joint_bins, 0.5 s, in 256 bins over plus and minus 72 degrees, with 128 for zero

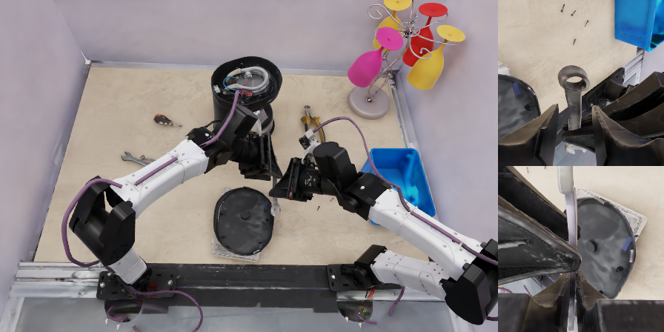R joints 38 61 44 -23 -16 48, 193 -56 166, 39 68 -62, 14 -71 -69, 6. L joints -44 94 76 -31 24 -49, 235 -53 181, 16 -70 -69, -14 -71 69, 32. Camera -146 61 956, 46 -6 -88, -4 -100 5

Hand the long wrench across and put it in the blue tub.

120 124 126 123 122 122 0 143 132 149 85 142 185 92
